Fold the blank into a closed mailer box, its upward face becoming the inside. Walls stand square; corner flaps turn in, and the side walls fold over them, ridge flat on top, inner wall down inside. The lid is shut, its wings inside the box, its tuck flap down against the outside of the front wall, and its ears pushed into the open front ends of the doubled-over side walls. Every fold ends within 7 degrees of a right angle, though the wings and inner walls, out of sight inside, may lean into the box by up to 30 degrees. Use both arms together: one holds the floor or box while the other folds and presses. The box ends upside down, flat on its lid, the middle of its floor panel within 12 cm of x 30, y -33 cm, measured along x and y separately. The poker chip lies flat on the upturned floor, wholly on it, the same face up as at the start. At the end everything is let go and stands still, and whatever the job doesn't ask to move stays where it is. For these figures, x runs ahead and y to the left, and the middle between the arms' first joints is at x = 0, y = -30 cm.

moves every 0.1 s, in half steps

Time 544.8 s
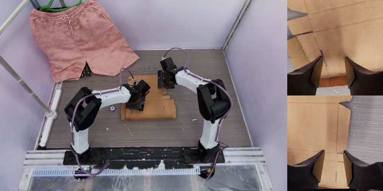C561 R532724396484586548599514507040 L492733364504594534598503481049

R515522513504506497500 L511540506
R514522511503506495500 L511540506
R514522511503506495500 L511540506
R514520509501506496500 L511540506
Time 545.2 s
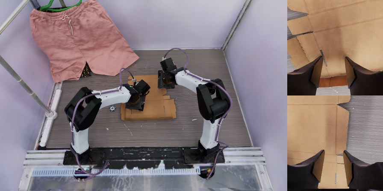C561 R533726397486586549599513506040 L492733364504594534598503481049

R510514508 L511540506
R505506505 L511540506
L511540506
L511540506
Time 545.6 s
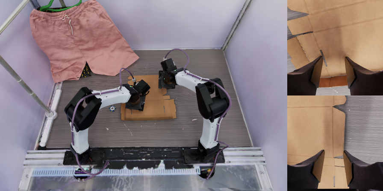C561 R534727398488586550599512504040 L492733364504594534598503481049

L511540506
L511540506
L511540506
L511540506
L511540506
L511540506
L511540506
L511540506
R504510499 L511540506
R508518500 L511540506
R509522502 L511540506
R507522507 L511540506
